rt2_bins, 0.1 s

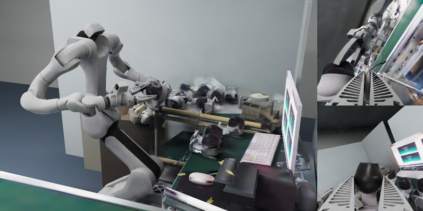R 356 -79 292, 61 79 4, 74 -55 -39, 76. L 312 -30 217, 27 -96 -3, -43 -9 -90, 14. Camera 963 -1603 815, -32 88 -34, 94 35 0

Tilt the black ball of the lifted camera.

0 128 128 129 119 129 133 178 129 130 128 133 124 126 255
